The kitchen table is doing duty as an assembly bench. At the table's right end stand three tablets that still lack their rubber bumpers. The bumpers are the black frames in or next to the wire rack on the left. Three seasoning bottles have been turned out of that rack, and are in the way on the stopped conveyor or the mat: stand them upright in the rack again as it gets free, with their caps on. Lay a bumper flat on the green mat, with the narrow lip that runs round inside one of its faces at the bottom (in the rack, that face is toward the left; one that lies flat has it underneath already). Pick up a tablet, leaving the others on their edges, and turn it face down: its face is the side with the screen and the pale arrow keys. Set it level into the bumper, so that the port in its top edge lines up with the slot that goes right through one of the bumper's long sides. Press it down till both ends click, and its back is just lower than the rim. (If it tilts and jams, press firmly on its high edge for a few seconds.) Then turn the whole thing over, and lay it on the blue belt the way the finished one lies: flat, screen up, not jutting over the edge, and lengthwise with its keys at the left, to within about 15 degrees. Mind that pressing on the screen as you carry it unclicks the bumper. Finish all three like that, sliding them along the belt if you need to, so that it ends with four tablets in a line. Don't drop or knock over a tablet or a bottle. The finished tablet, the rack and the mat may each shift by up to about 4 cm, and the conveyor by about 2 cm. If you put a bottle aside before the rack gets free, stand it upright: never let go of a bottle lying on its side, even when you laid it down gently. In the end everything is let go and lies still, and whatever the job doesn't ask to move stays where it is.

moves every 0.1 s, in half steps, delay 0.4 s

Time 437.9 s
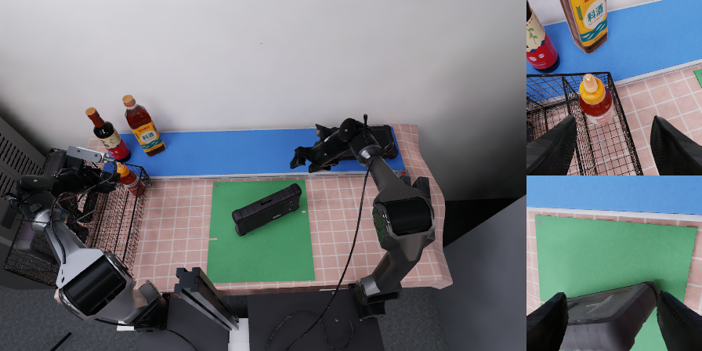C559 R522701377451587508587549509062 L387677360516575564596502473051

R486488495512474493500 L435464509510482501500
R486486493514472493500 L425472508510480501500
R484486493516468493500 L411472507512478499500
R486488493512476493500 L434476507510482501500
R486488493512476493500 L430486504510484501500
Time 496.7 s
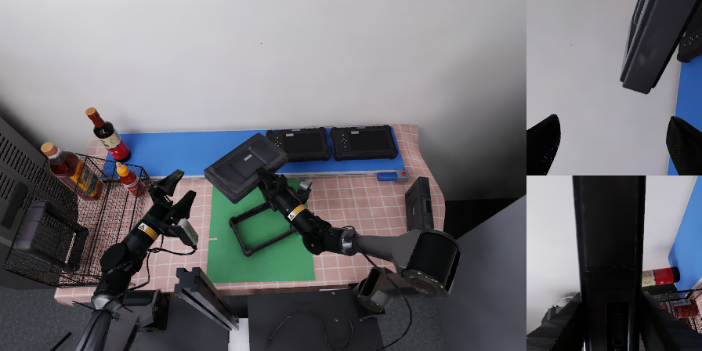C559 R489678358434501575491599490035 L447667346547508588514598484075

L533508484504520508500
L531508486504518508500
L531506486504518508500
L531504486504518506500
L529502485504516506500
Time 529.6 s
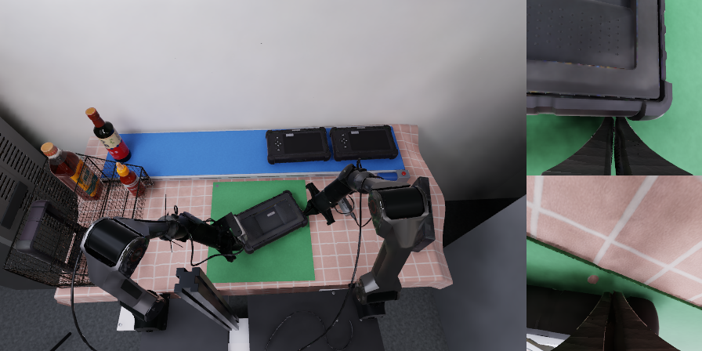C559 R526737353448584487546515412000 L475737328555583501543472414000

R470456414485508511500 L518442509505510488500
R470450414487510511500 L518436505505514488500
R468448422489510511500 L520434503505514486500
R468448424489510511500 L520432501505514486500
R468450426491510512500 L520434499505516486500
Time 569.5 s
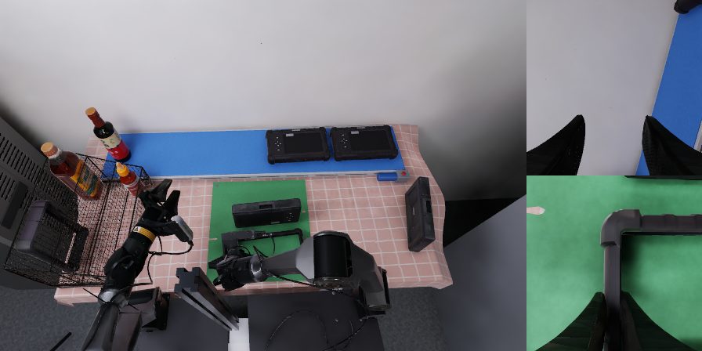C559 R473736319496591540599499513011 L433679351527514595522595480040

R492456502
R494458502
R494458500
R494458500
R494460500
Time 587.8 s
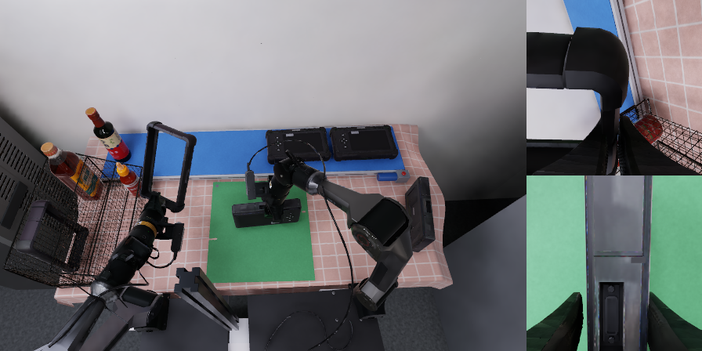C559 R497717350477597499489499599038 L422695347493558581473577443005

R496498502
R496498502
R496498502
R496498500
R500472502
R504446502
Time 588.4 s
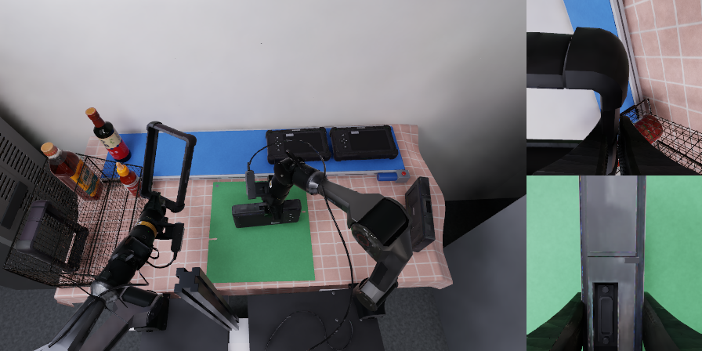C559 R497717350476597499490499599035 L422695347493558581473577443005

R510422501
R516404503504502504490
R514422501506502504490
R514444505506504504490
R510464507506506502490
R510470509506506502490
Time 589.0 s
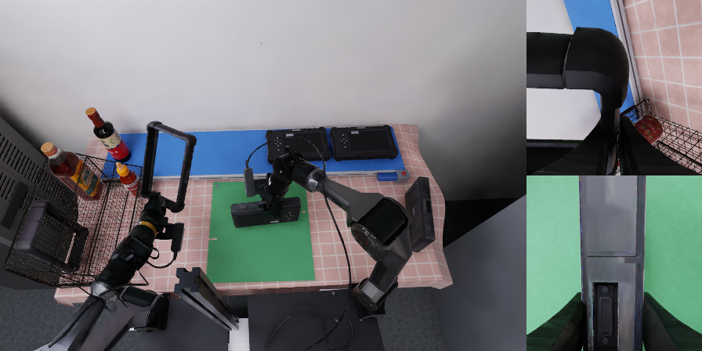C559 R496713350477597496488501599035 L422695347493558581473577443005

R510470509506506502490
R508470508506504502490
R508474506506504502490
R506484506
R504494504
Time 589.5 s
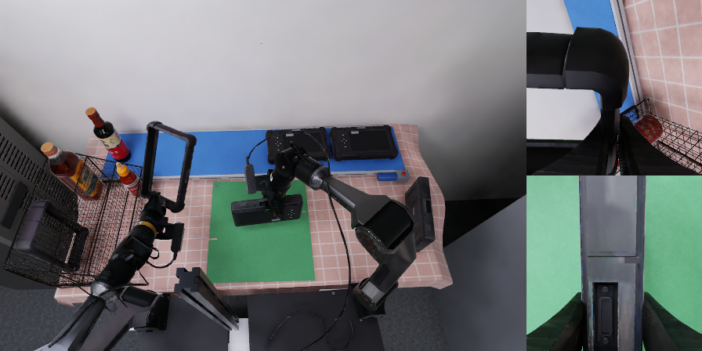C559 R497708349476597496487501599035 L422695347493558581473577443005

hold
hold
hold
hold
R517494515516502501490
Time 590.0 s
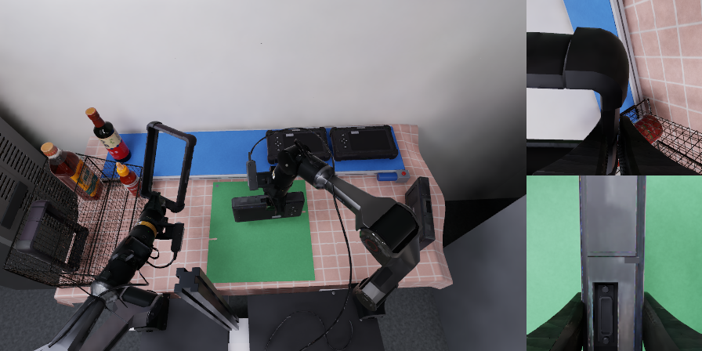C559 R498705350475597499489499599035 L422695347493558581473577443005

R536486532532504504490
R550484545546508506490
R553484553552508507490
R551482557554508507490
R551480559554506507490
R551476559556506507490
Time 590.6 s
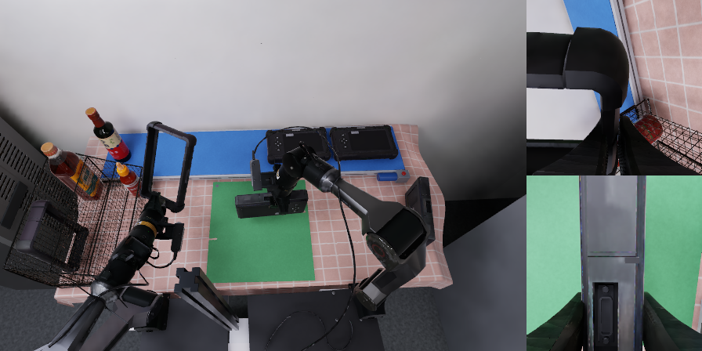C559 R501703352474596508491489599035 L422695347493558581473577442005

R551472559558506507490
R549468559558506507490 L522514499489510509496
R549462561560504509490 L544528498479520517496
R547458561560504511490 L560538495471526523496
R547452559562502511490 L562542493471526527496
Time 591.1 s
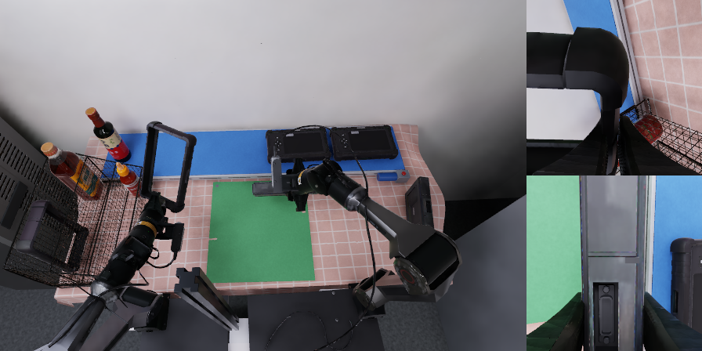C559 R514699361473587541497457590035 L422695347493558581473577442005

R547448557564502509490 L565544489470528531496
R547442555564500509490 L567544487470528531496
R546438548563498511490 L569544486472526531496
R544434542562496511490 L569544484474526533496
R525442529550494509490 L547532486481516523496
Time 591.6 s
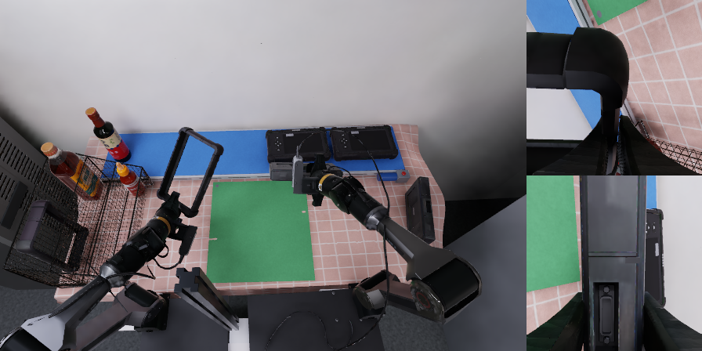C559 R527695371474567569503429571035 L433702347497570571455563436005

R523438525548494506490 L545532484483516523496
R529434526552494507490 L553536481481518525496
R525438523548494506490 L547532480483516523495
R529432520550492507490 L547534478483518523496
R533432518552492507490 L551538475483518525496
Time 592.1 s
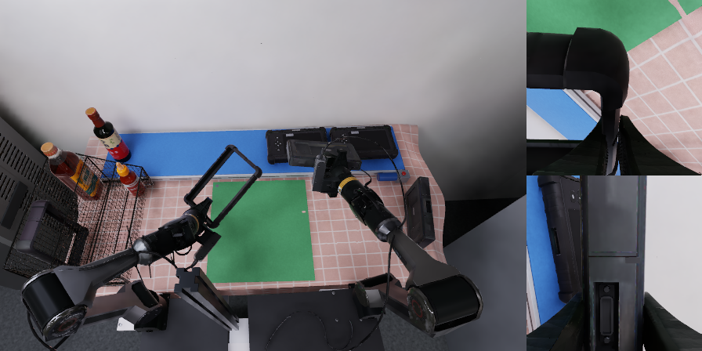C559 R539689379475542587509411546035 L447711345494581558433540437005

R529440516546492508490 L547534476485518525496
R508454508532490508490 L549536475483518525496
R492464504522490505490 L551540475483518527496
R484474499516490505490 L547538474485518525496
R484478499512492505490 L531542478489512519496
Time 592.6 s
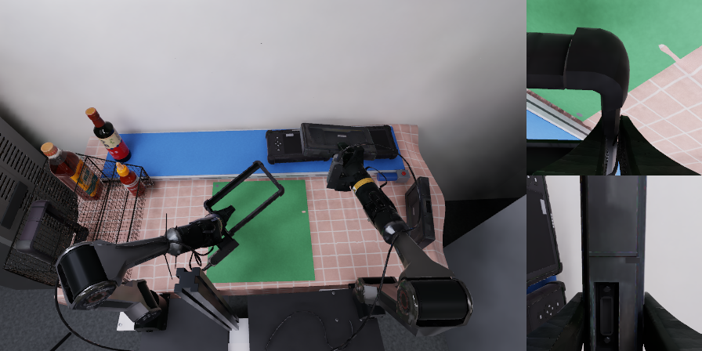C559 R550681383476518595511403521035 L460718341489587549421522443005

R486478499512494507490 L515542483493508516496
R486478499512494507490 L505540488495504512496
R486480499512494505490 L504532492496504508496
R490482499510496505490 L506526494
R494488500506498502490 L506520496
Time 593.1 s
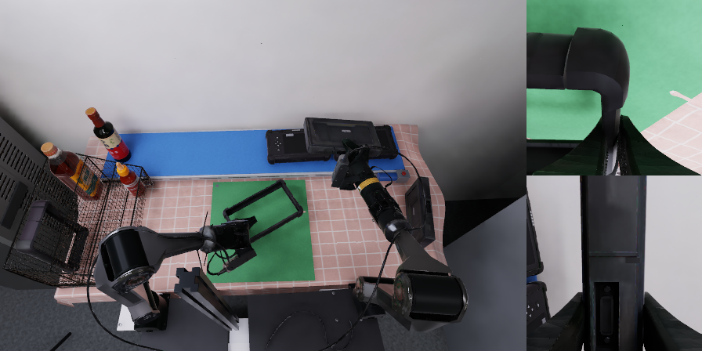C559 R551678384474512596511402515035 L470727337482589541413505451005

R498494500 L504518496500502504496
L504516496
L502516496
L504514496500504502496
L502510498
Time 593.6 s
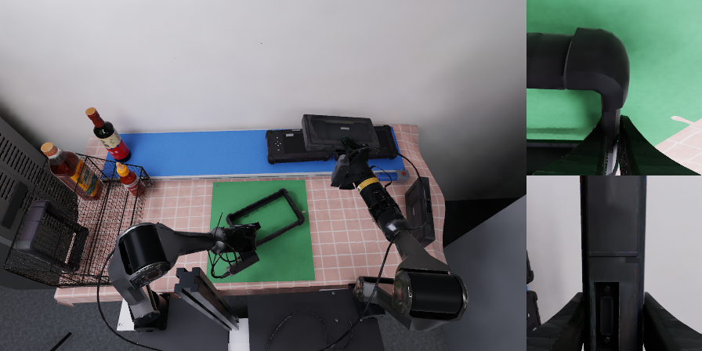C559 R550676384472507596513401511035 L472733336479590539412499453005

L500508498
L498508498
L498508498
L498508498
L498508498
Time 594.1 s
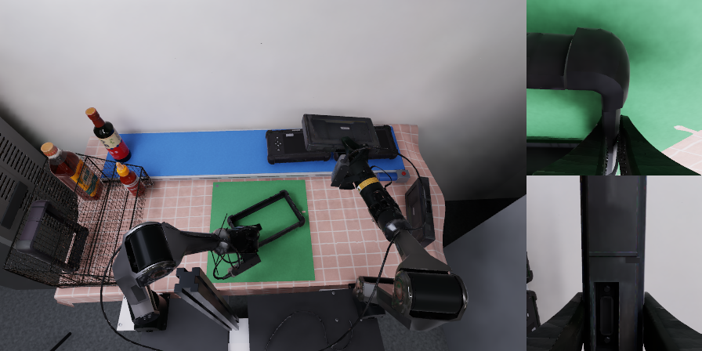C559 R550676384472506596513401510035 L472735336478590538412499453005

L498508498
L498508498
L498508498
L498508498500504504531
L498508498500504504531
L498504498502502504521
L494498498
L494496498
L492498498
L492498498
L492468500502500496500
L490438501504500492500
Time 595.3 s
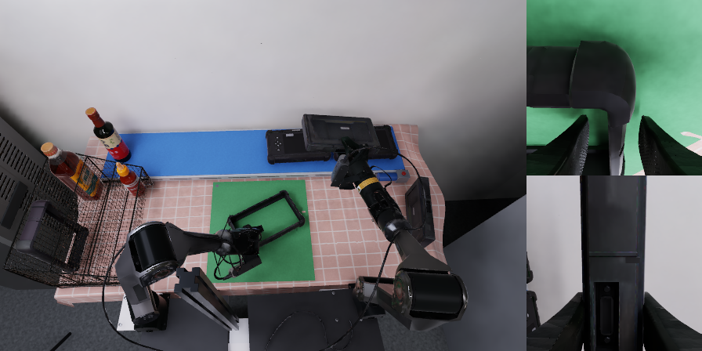C559 R550676384472506596513401511035 L474737335479589539411499455034

L490418503505502488500
L490442499502502492500
R478498493502492500490 L488458501507502480500
R459496484502486502490 L488464505512504469500
R443494475504482502490 L491464510516506457540
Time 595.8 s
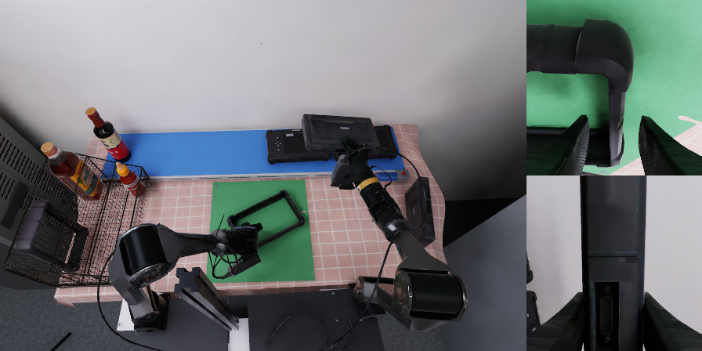C559 R550676384472506596513401511035 L473730336481589542411502455034

R435492471506480502490 L499464514520508453540
R436488469506478502490 L503462516521508451526
R438484469506480502490 L503462516521508449507
R440484469506480502490 L503458516519508449500
R440486467506480502490 L501454512519508449500
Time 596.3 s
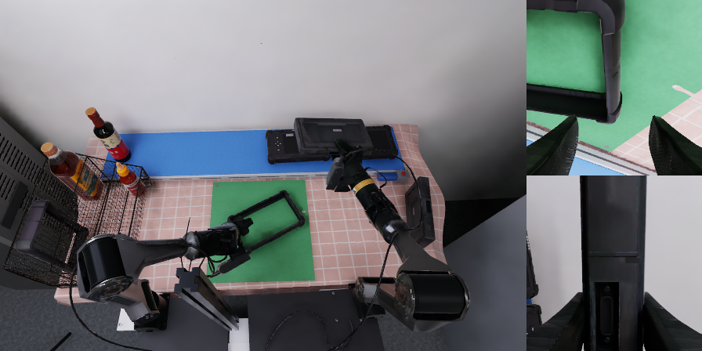C559 R544677381465507594513402512035 L470721336497587548411520458059

R442488469506480502490 L502448508519508449500
R442488467506480502490 L502444506519508449500
R442486467506480504490 L504438502517510449500
R442484467506480504490 L504434500517512449500
R442484467508480504490 L500426496517512447500
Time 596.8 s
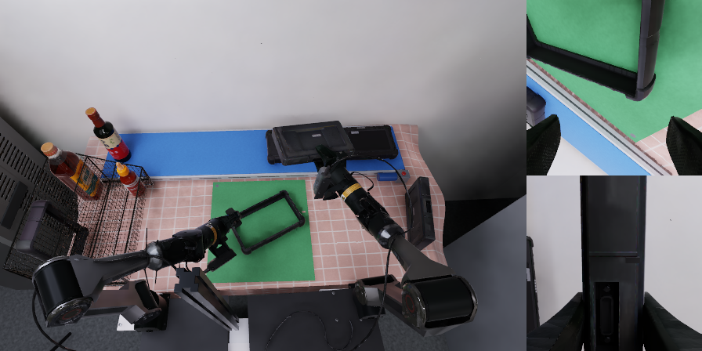C559 R530675375452504587512401511035 L468713339526576559422553467075

R442484465508480504490 L496420492515512447500
R444484465506480504490 L495414482513514449500
R446488467504480502490 L495412474510516452500
R463490478504486502490 L501436476508512464500
R467488482504488502490 L509434484506512468500
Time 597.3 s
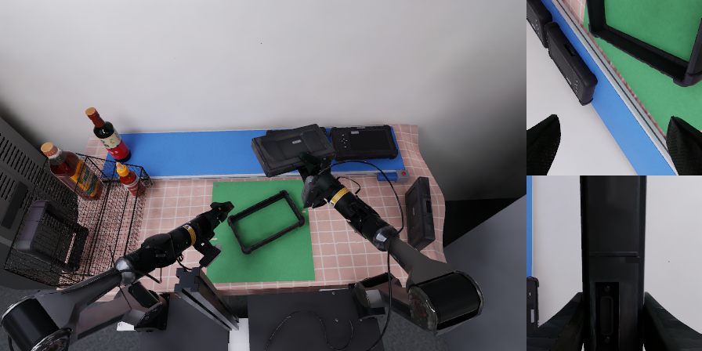C559 R517674369439501579511401510035 L466700341551553567445580478075

R465486484504488502490 L514426495504512468500
R463486484504488504490 L514414503504512466500
R472488491504490502490 L514430501505510476500
R478488493504492502490 L518442507503510480500
R480486493504494504490 L517450515501510484500
